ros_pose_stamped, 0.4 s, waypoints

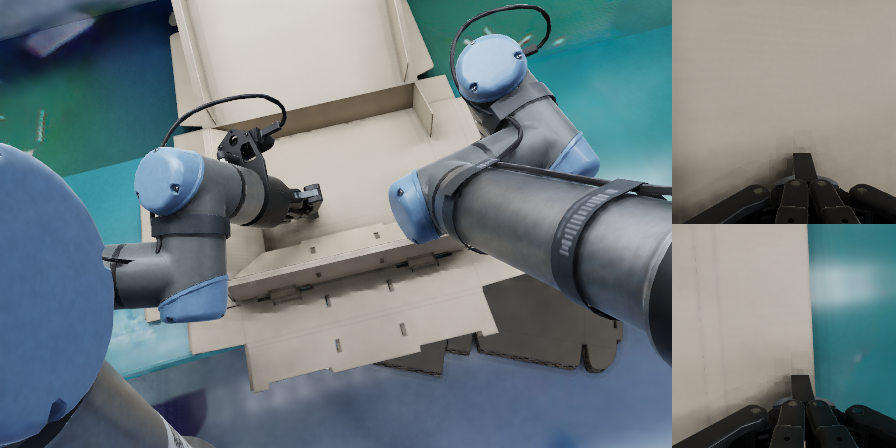R 606 -168 29, 29 -28 -91, 29 -88 37, 0. L 462 149 27, 38 -35 -85, 22 -86 46, 0. Camera 84 -15 752, 44 15 -89, 16 -98 -8
right_pose: {position: {x: 0.6060, y: -0.1676, z: 0.0293}, orientation: {x: 0.963, y: 0.172, z: 0.121, w: 0.169}}
right_gripper: {position: 0.0001}
left_pose: {position: {x: 0.4621, y: 0.1485, z: 0.0266}, orientation: {x: 0.950, y: 0.155, z: 0.166, w: 0.213}}
left_gripper: {position: 0.0000}

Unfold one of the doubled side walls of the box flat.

right_pose: {position: {x: 0.5968, y: -0.1329, z: 0.0489}, orientation: {x: 0.978, y: 0.186, z: 0.083, w: 0.049}}
right_gripper: {position: 0.0000}
left_pose: {position: {x: 0.4622, y: 0.1487, z: 0.0267}, orientation: {x: 0.950, y: 0.155, z: 0.166, w: 0.213}}
left_gripper: {position: 0.0001}
